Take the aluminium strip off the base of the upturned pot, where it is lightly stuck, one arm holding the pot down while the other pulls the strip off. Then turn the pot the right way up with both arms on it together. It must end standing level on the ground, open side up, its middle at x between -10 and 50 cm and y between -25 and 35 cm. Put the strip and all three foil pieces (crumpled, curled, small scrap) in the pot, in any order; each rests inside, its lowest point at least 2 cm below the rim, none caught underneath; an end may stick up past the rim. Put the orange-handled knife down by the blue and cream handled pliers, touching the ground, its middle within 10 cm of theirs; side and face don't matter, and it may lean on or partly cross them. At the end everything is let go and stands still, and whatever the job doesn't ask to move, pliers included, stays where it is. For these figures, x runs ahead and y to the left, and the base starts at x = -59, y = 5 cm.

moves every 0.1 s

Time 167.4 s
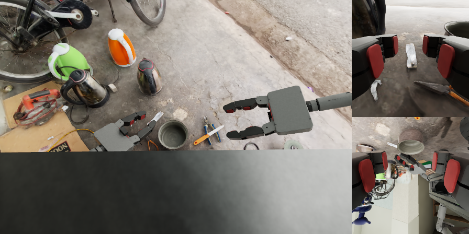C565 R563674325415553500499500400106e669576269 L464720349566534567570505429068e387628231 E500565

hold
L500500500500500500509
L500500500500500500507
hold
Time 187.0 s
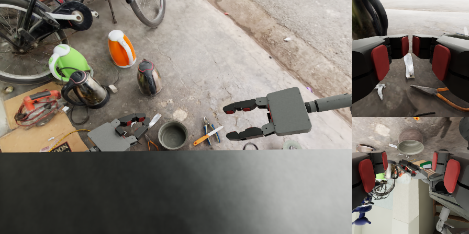C565 R564676325415553500499499400106e669577270 L462709345565535567571505429017e397627217 E500565

L500503499500500500516
L500503499500500500518
L500503500e496501503
L500504500500500500511e495501504
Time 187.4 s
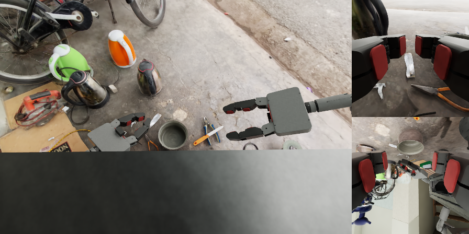C565 R564676325415553500499499400106e669577270 L462710345565535568571505430034e397627218 E500565

L499504499500500500507
L499504499
L500503500500500500508
L500503500500500500520
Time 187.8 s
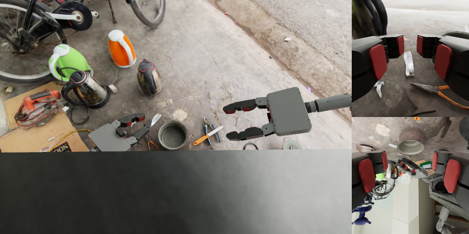C565 R564676325415553500499499400106e669577270 L462712345565535567571505429035e397627219 E500565

L499503500
L500503500500500500509
L500503500501500500509
L500504500
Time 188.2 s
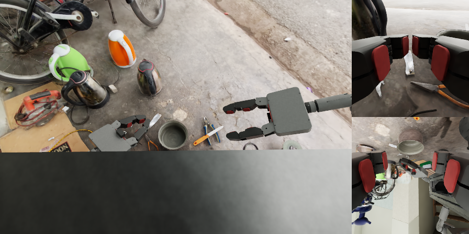C565 R564676325415553500499499400106e669577270 L462713344565535568571505429031e397627220 E500565

L500504500500500499517
L500503500
L499502500500500500506
L499503500500500500523
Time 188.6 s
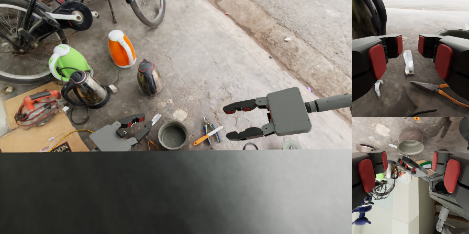C565 R564676325415553500499499400106e669577270 L462715344565534568571504429036e397628221 E500565

L500504499
L499504499500500500517
L499503500
L500503500
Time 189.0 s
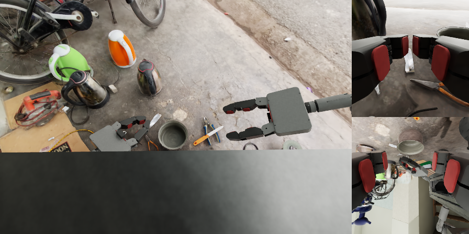C565 R564676325415553500499499400106e669577270 L462716344565534567571504429034e397628222 E500565

L500503500500500500518
L500503500500500500504
L499503500500500500516
L499504499
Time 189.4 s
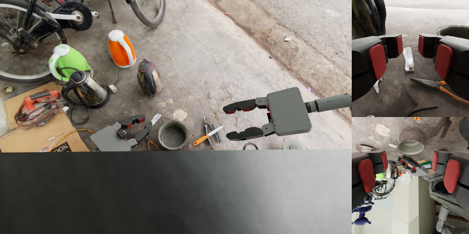C565 R564676325415553500499499400106e669577270 L462717344565534567571504429037e397628223 E500565

L500504499500500500505
L500503500500500500517
L500503500
L499503500500500500506
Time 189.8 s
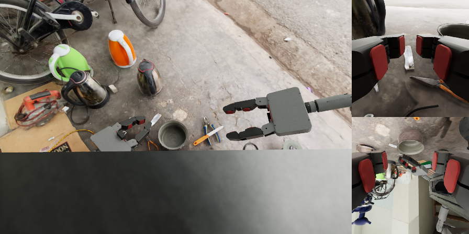C565 R564676325415553500499499400106e669577270 L461719344565534567571504429036e397628224 E500565

L499503500500500500520
L500503500
L500503500500500500508
L500503500500500500512
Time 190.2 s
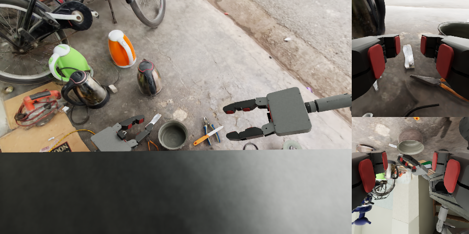C565 R564676325415553500499499400106e669577270 L461720343565535567571504429049e397629226 E500565

L500504500
L499504500500500500512
L499503500
L500503500501500500504
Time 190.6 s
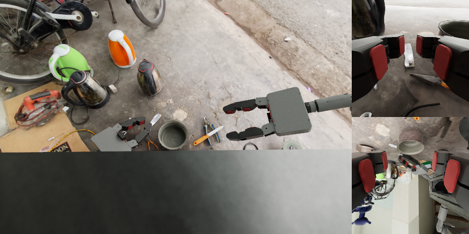C565 R564676325415553500499499400106e669577270 L461722343565534567570504429050e397629227 E500565

L500503499501500500520
L499503500e496500502
L500503500500500500506
L499504500500500500514
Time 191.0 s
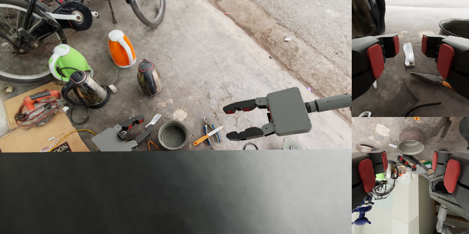C565 R564676325415553500499499400106e669577270 L461722343565534568571505430063e397629229 E500565

L499504500
L500503500500500500511
L500502500500500500512
L500503500
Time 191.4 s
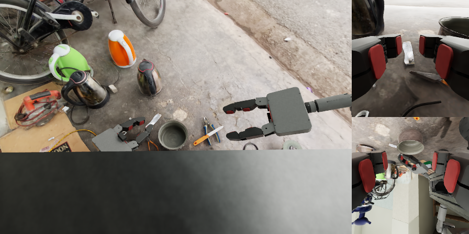C565 R564676325415553500499499400106e669577270 L461724343566534567571504429057e397629231 E500565

L499504500500500500511
L500504500500500500506
L500503500
L499503499500500500514
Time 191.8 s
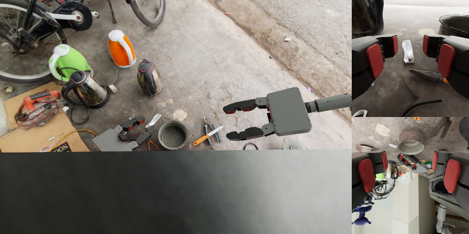C565 R564676325415553500499499400106e669577270 L461725343566534567570504429067e397629233 E500565

L500503500
L500503500
L499503500500500500518
L500504500
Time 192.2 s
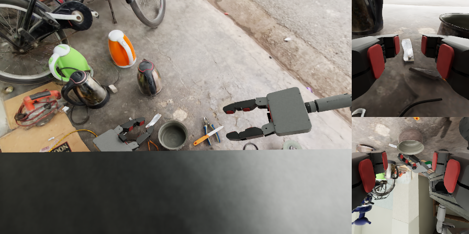C565 R564676325415553500499499400106e669577270 L461727343566534567570504429059e396629235 E500565

L500504501500500500507
L500503501500500500512
L500503500
L500503500500500500512
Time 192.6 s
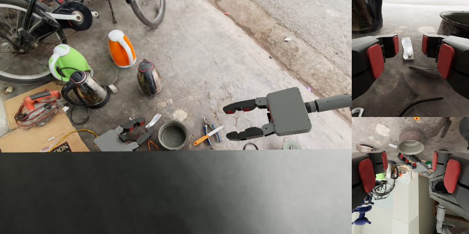C565 R564676325415553500499499400106e669577270 L461728343566534567570504429066e396629238 E500565

L500503501
L500503501
L499503500500500500515
L500503500
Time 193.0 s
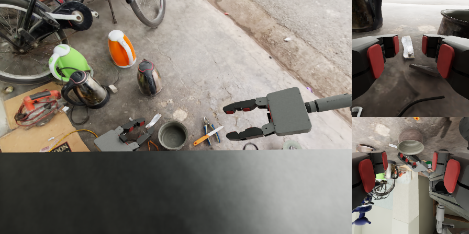C565 R564676325415553500499499400106e669577270 L461730343566534567570504429055e396629241 E500565

L500504500
L500503501500500500519
L500502501
L500502501501500500508
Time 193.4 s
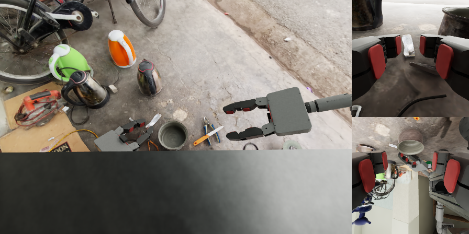C565 R564676325415553500499499400106e669577270 L461731343565534567571504429060e396629245 E500565

L500503501501500500515
L499502502
L499503502500500500510
L500504501500500500505
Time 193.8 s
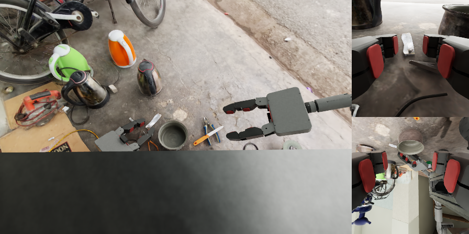C565 R564676325415553500499499400106e669577269 L461732343565534567571504429057e395628251 E500565

L500503501
L499503500500500499516
L499503501
L500503500
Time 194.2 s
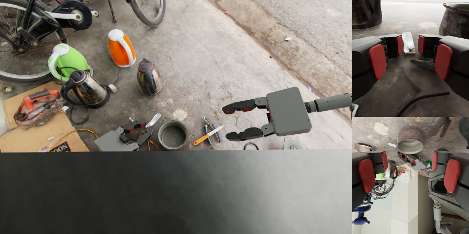C565 R563675324415553500500499400106e669577269 L461732343566534567570505429057e395628252 E500565

L500502500500500500515
L500503500
L500503500
L500503500501500500516
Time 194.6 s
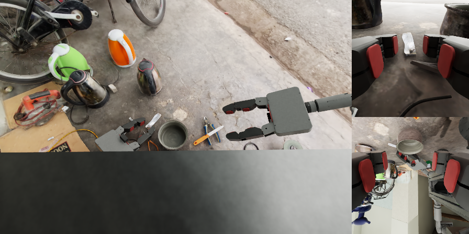C565 R563675324415553500500499400106e669577269 L461732344565534568571504429061e395628253 E500565

L499503500
L499503500500500499511
L500504499
L500503499
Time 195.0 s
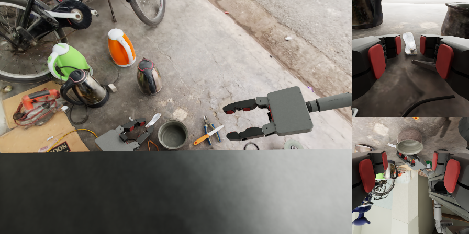C566 R566676318415553500500499400106e672578263 L464733339566533568570505429060e397629248 E500565

L500502500500500500513
L500503500
L500503500501500500512
L500500500
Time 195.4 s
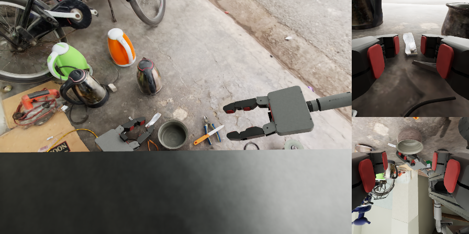C566 R566675319415553500500499400106e672577263 L464732339566533568571505429063e397629248 E500565

L500500500
hold
hold
L500501499500500499513
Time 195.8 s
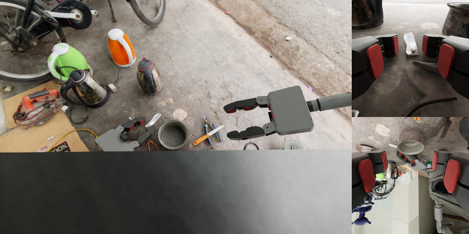C566 R567675319415553500499499400106e672577263 L464733340565533568571505429067e397629248 E500565

L499503499
L499502500
L499502500500500500516
hold
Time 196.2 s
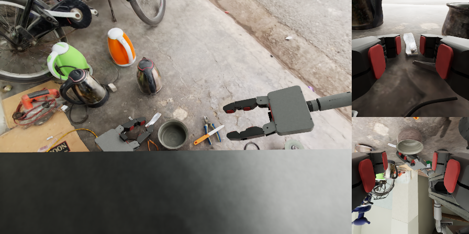C566 R566675318415553500500499400106e672577263 L464732340566532568570505429054e397629248 E500565

L501501499500500500510
hold
L500501500500500500506
hold
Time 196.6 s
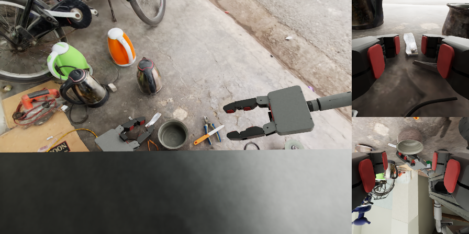C566 R566674319415553500500499400106e672577263 L464732340566532568571505429062e397629248 E500565

hold
hold
L500501500500500500506
hold
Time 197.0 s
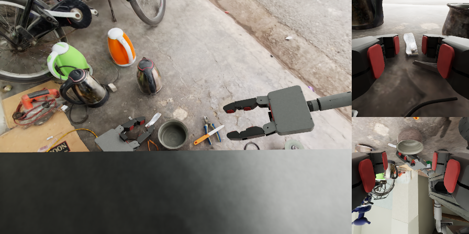C566 R566674319415553500500499400106e672577263 L464732340566532568571505430062e397629248 E500565

hold
L500500500500500500506
hold
hold
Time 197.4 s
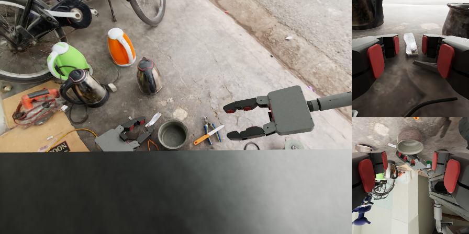C566 R566674319415553500500499400106e672577263 L464732340566532568571505430062e397629248 E500565

hold
hold
hold
hold
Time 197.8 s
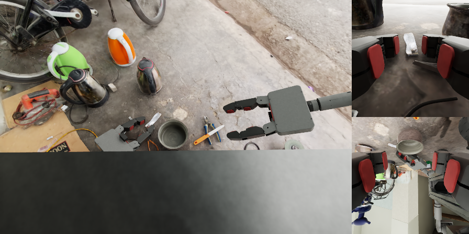C566 R566674319415553500500499400106e672577263 L464732340566532568571505430063e397629248 E500565

L500501499500500500490
L500502499500500500490
L501501500500500500496
L501501500500500500490
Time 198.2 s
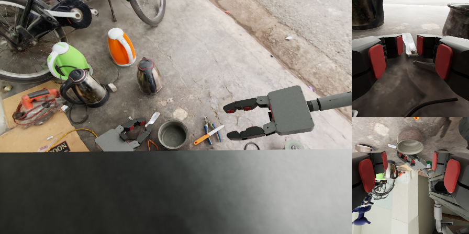C566 R566674319415553500500499400106e672577263 L464731340566532568571504430037e397629248 E500565

L500502499500500500494
L500503499
L500502499
L500502499500500501495
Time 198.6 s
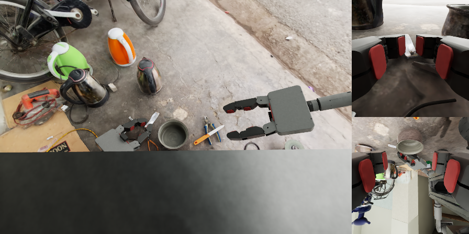C566 R566674319415553500500499400106e672577263 L465731340566532568571505429027e397629248 E500565

L500502499501500501496
L501502499
L499503499
L499502500499500499507
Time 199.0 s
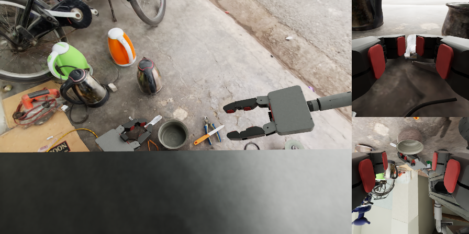C566 R566674319415553500500499400106e672577263 L465731340566532568571506429013e397629248 E500565

L499502500499500500484
L499503500
L500503499
L499502499
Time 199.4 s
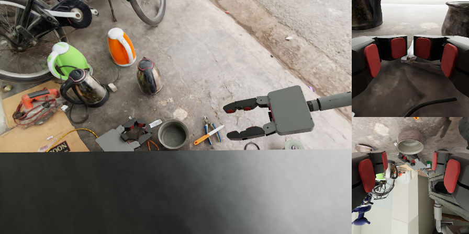C566 R566674319415553500500499400106e672577263 L465732339566532568570506429002e397629248 E500565

hold
hold
hold
L502501503
L504501506
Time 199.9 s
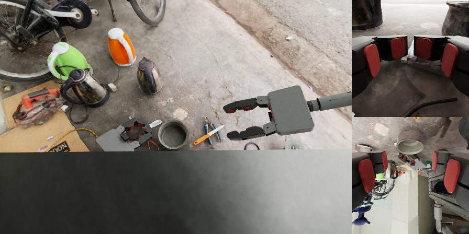C566 R566674319415553500500499400106e672577263 L465732340566533568570506429002e397629248 E500565

L505501508
L505501508
L503501506
L503501505
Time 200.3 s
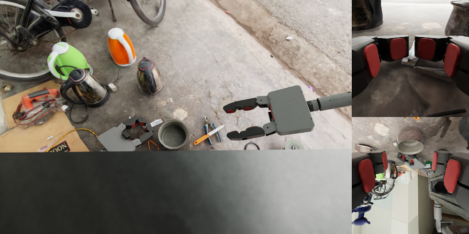C566 R566674319415553500500499400106e672577263 L466733343565533568571506429002e398629250 E500565

L504500506
L504500506
L503498506
L503496505
